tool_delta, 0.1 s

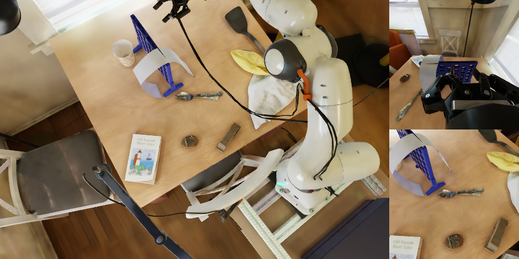R -133 955 669, -76 41 -50, -55 -2 83, 61. Camera 1236, -1 97 23, 100 1 0

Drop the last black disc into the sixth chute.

R474466481501480502499
